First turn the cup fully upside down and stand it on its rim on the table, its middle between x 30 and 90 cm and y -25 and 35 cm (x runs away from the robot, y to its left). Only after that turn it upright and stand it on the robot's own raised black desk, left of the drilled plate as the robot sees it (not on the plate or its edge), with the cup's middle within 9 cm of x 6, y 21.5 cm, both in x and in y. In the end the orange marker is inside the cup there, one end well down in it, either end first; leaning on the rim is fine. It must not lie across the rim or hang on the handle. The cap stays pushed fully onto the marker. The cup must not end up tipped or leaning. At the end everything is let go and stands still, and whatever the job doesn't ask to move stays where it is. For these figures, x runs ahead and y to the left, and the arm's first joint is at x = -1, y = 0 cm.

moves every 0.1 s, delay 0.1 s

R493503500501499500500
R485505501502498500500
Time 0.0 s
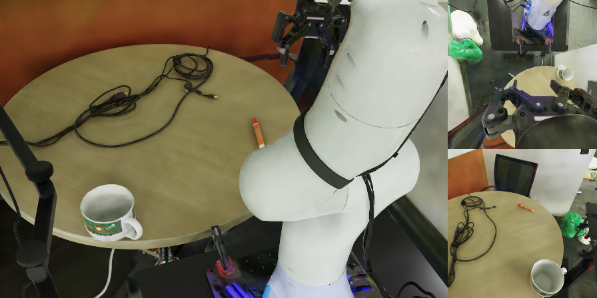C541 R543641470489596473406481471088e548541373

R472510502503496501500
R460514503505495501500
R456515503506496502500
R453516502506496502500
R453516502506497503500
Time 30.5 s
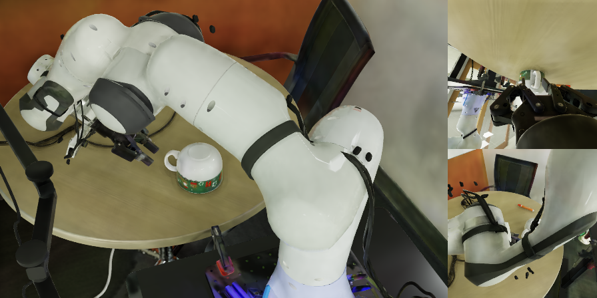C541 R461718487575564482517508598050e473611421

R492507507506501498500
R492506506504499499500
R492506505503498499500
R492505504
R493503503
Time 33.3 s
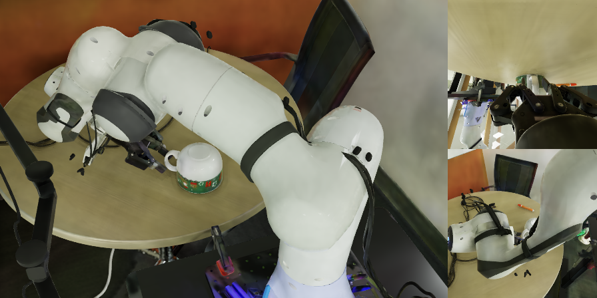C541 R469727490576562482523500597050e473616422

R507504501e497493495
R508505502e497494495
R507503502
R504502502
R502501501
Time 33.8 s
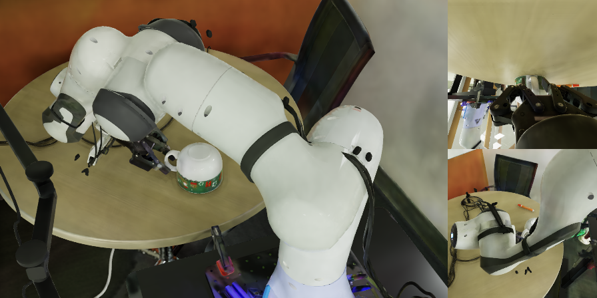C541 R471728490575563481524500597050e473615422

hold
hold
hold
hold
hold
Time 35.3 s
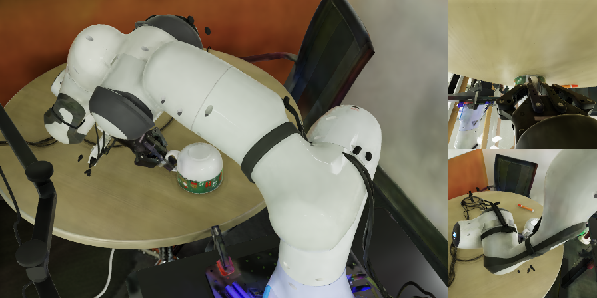C541 R472728490575564483522500598018e472613420

R499501501500500499482
hold
hold
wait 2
R503494500500500500490
R505487500500499501490
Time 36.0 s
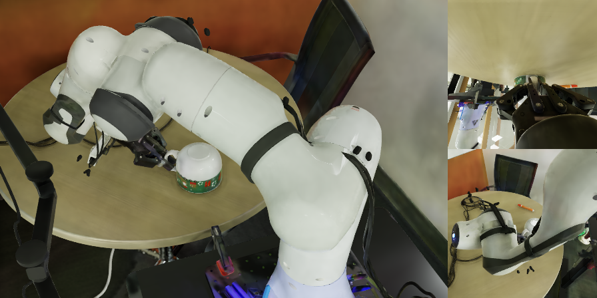C541 R471728490575564483522500598018e472613420

R510469498501497503490
R515452497501494505490
R520433490501490508490
R523420480501487510490
R521435476500490509490
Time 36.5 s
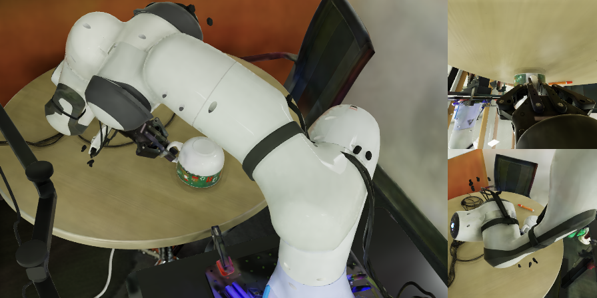C541 R473719493573567488518498598018e473604417

R521437463498488511490
R522439457498484513490
R520444452497481516490
R514449445495479518490
R507460439492478520490
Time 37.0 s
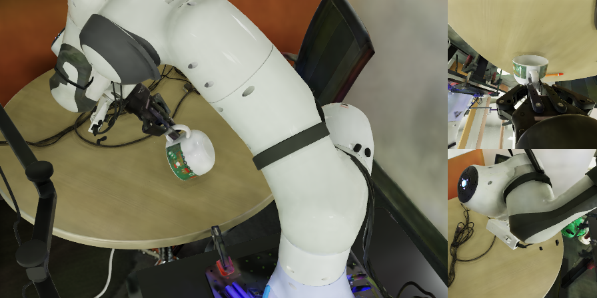C541 R476698488565576499503499600018e481576405

R503469437491477521490
R501476438490476521490
R499479439490476521490
R497480440490476521490
R494480440490476522490
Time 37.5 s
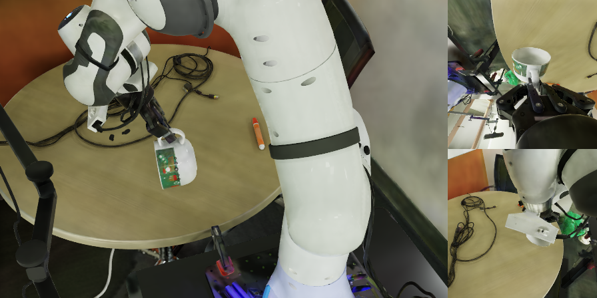C541 R474689472547588504478507597018e500555396

R492480440490476522490
R491479440491475522490
R491479441491475522490
R490480440491475523490
R490480440491476523490
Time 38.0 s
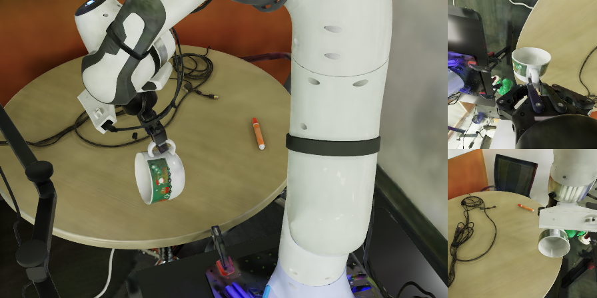C541 R470684456526597503451511587018e520545391

R489480439491476523490
R487481437490477524490
R486481436489477524490
R491485435487478522490
R496488434485478519490
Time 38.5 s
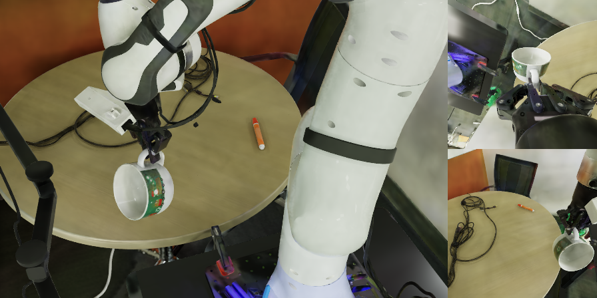C541 R466677439504600494426507567018e541542388

R503493433482479516490
R508496431480479513490
R508497443484484510490
R509497443483484509490
R510497440482483508490
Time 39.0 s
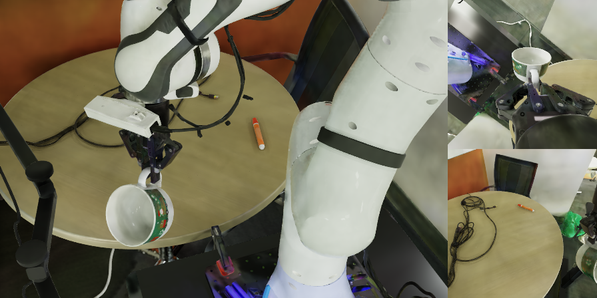C541 R468677425497597478414508550018e552543388

R508497447484486507490
R509497444483485507490e525506505
R511497441482484507490e522506506
R509498448484486506490
R511498446483486506490
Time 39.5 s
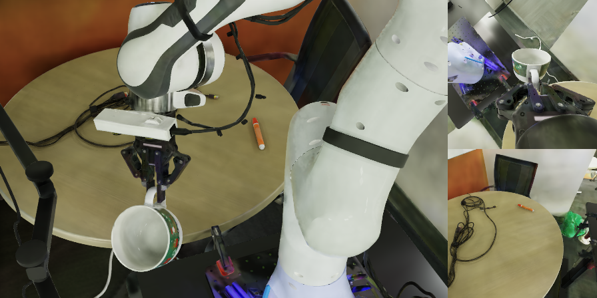C541 R472677411499592461406513532018e556544390

R512498442482484507490
R510497449484487506490
R511497446483486506490
R513497442481485506490
R511497449483487505490
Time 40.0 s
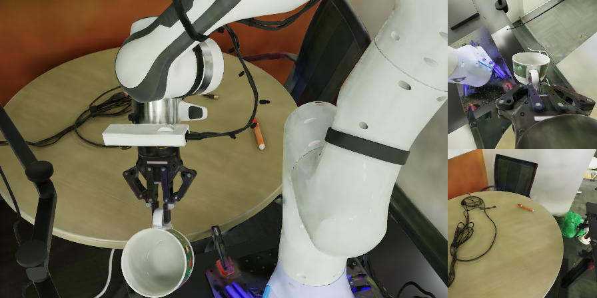C541 R476678398504585447402513513018e556544392

R513498447482486505490
R515498444481485505490
R513499452484487504490e490499505
R515501450484486503490e481498503
R516501450484486502490
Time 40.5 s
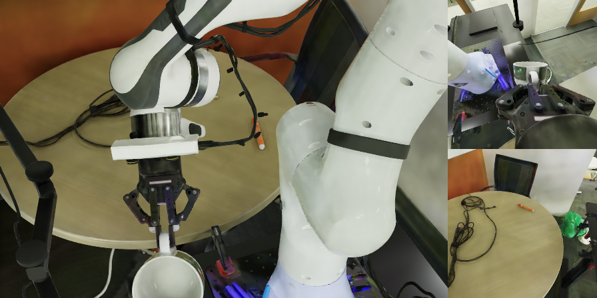C541 R479677384510574434401509495018e553544395

R516502454485487501490
R516502458486488501490
R516502463487489501490
R515500466488491501490
R513499470489492500490
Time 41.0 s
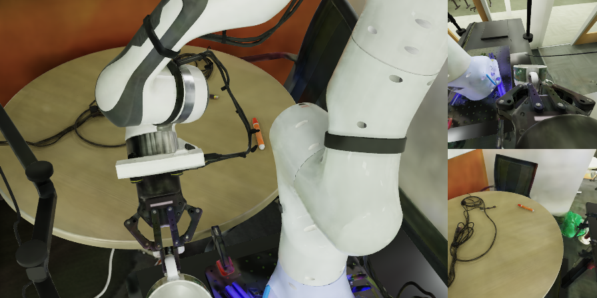C541 R483678373519565426402504479018e544543395

R512498473490493500490
R510497477492495500490
R510497479493496499490
R510496480492496499490e490499496
R510496479492496499490
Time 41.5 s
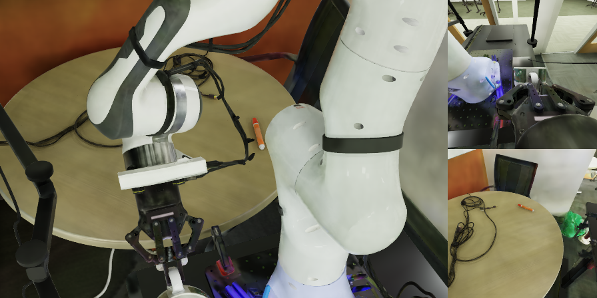C541 R485679367524560424404502471018e538543393

R510497479492496499490
R509498482494497499490
R509497485495498499490
R508496487495499499490
R508495487495499499490
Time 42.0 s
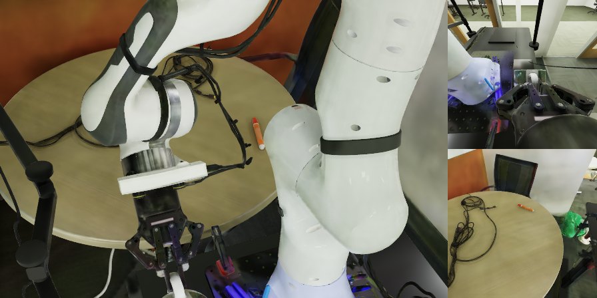C541 R485679365527558423405500468018e534543392

R508495487495500499490
R508495487495500499490
R507497489496500499490
R506498491
R504499494
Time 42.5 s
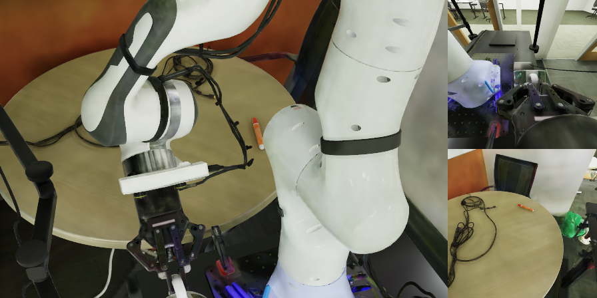C541 R487678363527555421406500467018e534543392

R502500497
hold
hold
R499504501
R499508502
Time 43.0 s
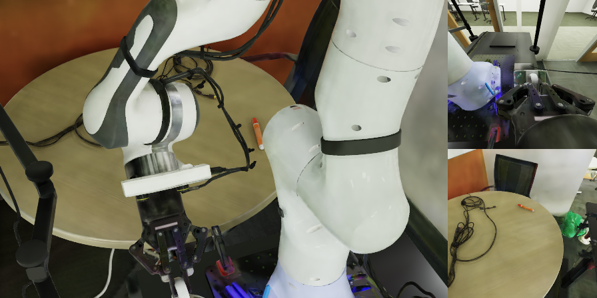C541 R488678362528554420406500467018e533543392

R497514509
R496520517
R493521529503499499490
R491520538505498498490
R490520543506497498490
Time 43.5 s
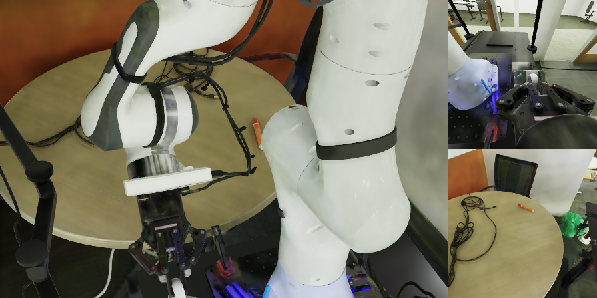C541 R486681364524553419405497470018e526543388

R489519544507497499490
R490521543507498499490
R491522542507498499490
R492524542507498499490
R492529544509498499490
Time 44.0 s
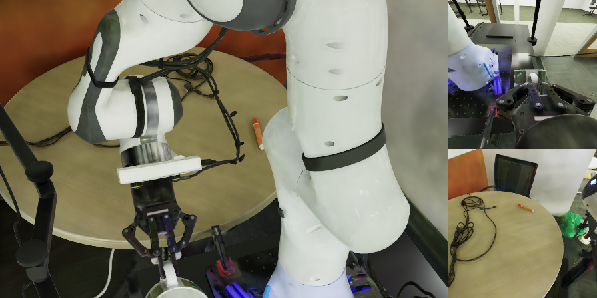C541 R481685377524558422405497469018e511546381

R493533543509498499490e452523492
R494536541509497499490e453525494
R495538537509497499490
R497538533509497499490
R499536529509497499490
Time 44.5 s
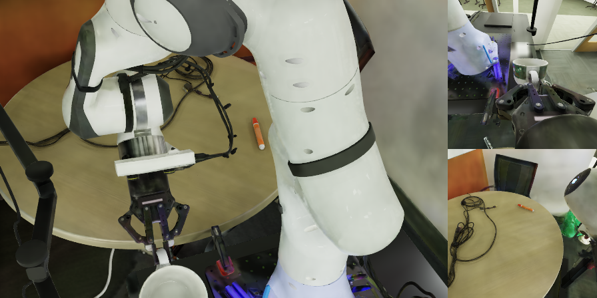C541 R476692388521563425405497470018e500551379

R500535525509497498490
R502533522508497498490
R503531519508497498490
R504530517507497499490
R505528515507497499490
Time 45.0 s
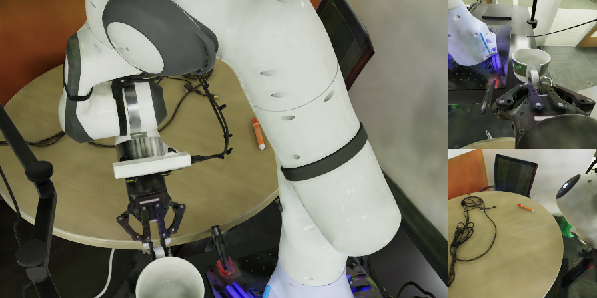C541 R474697393521566428405497470018e493556378

R505528514507497499490
R505527514507497498490
R505525513506497498490
R506523511505497498490
R507521510505498498490
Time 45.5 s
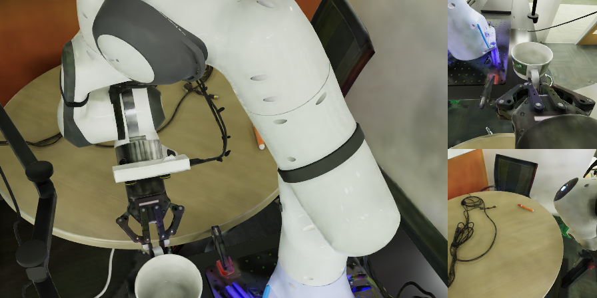C541 R473701395521568430405497469018e490558378

R507519509505498498490
R507517508505498498490
R507517508505497499490
R507517508505497499490
R507515507504498498490
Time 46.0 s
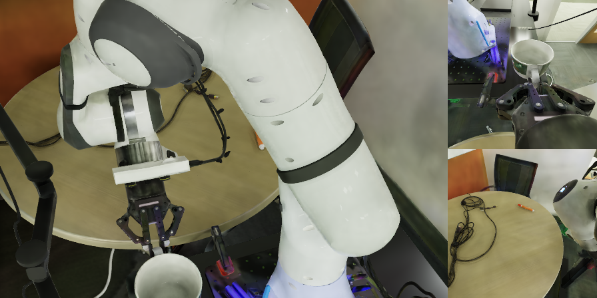C541 R473703396521570431405498469018e489559378

R507511505502498498490
R505506503
R502502502
R499499502
R499499501
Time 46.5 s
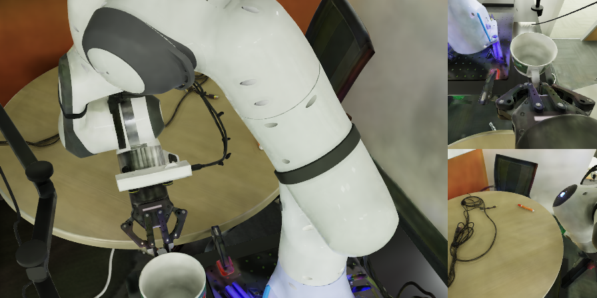C541 R475706397524570433406500467018e487561378

R499499501
R499499501
R499499501
R499499501
R499499501
R499499501
R499499501
R499499501
R499499501500500500527
R500498500500500500527
R500498500500500500527
R501499499500500500519
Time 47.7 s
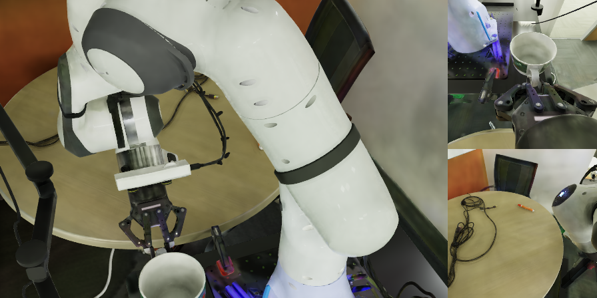C541 R475706398523571433406500467031e487561378

R502499498500500500509
R502499498
R502499498
R502499498
R502499498
R502499498
R502499498
R501499499
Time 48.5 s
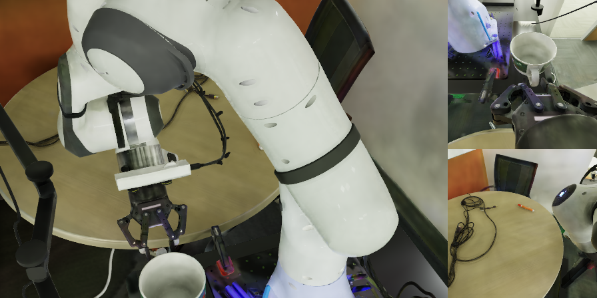C541 R475706398523571433406500467045e487561378

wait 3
R499498499
R499498499
R499498499
hold
hold
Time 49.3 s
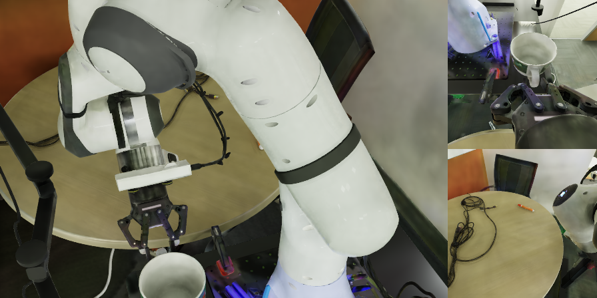C541 R475706397523571433406500467045e487561378

hold
hold
hold
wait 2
R499495504500500499520
R498490509500500499520
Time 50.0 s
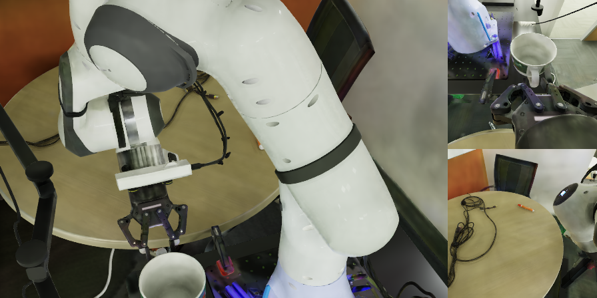C541 R475706398523571434406500467046e488560378

R497479521501501500517
R495470531501502500507
R500469538503503500500
R505471540504503501500
R510476539505503501500
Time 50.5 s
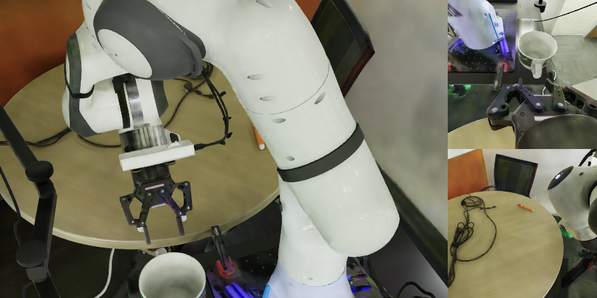C541 R476700408523574437406501466064e491557380

R513481538507503500500
R515485539508503500500
R516489540510503501500e523487510
R512492530508502501500e520489509
R513493529508503501500
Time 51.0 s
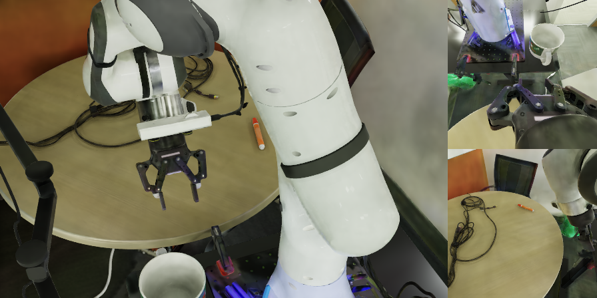C541 R483694424521581445405502468064e498553383

R514493532508503501500
R517492538509503501500
R513493532507503501500
R514495533508503502500
R515498536509503502500e511496509
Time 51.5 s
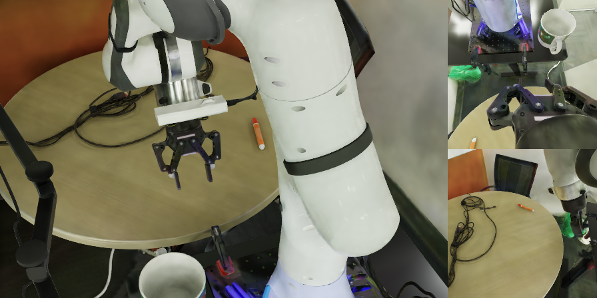C541 R489692437518586453405504471064e503550386

R519499541510502502500
R515499533507502502500
R516501535507502503500
R517503538508501503500
R520505544509500503500
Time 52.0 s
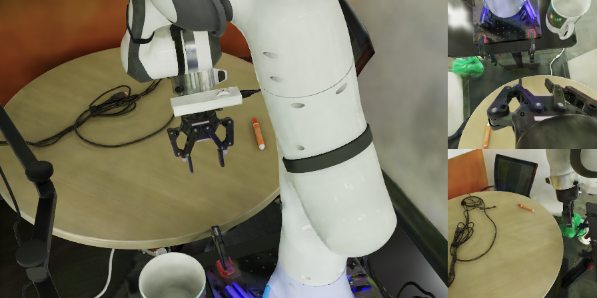C541 R496692451514592464403505475064e506550389

R517505537507500502500
R518507538508500502500
R518508541509500501500
R519510546510500501500
R515509539508500501500
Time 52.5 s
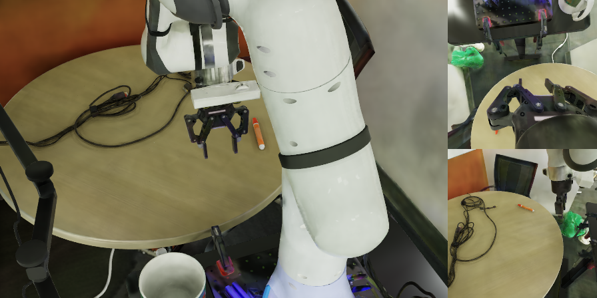C541 R503693463511596473403504477064e506550392

R515511541508500501500
R516512544509501501500
R518514548509501501500
R516512541507500500500
R516515542507500500500e483518525
